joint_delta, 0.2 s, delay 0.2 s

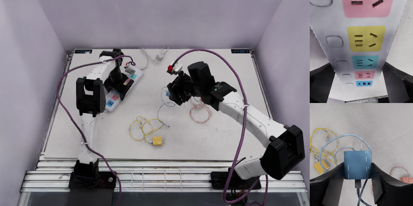R joints 34 81 69 -26 -15 -12, 311 -46 226, 48 65 -59, 81 -59 1, 43. L joints -9 142 124 -73 1 24, 441 247 26, -2 -2 -100, -54 -84 3, 82. Camera -179 11 962, 52 3 -86, 1 -100 -3

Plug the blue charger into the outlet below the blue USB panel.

R500500500500500500457 L496523539489501495501
